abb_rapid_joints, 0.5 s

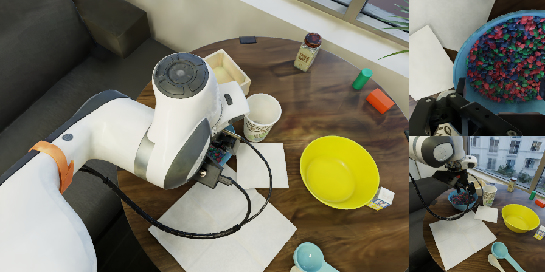R joints 9 3 5 -118 -2 136 -1, 606 141 88, 22 4 -97, -26 97 -2, 87. Camera 353 -57 742, 35 29 -89, 65 -76 1
MoveAbsJ [8.5,3.4,4.8,-118.0,-2.1,135.8,-1.5], vmax, fine, tool0;
g_MoveTo 87.4;

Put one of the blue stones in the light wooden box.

MoveAbsJ [8.6,-1.3,5.9,-131.5,-2.0,156.5,0.0], vmax, fine, tool0;
g_MoveTo 34.9;
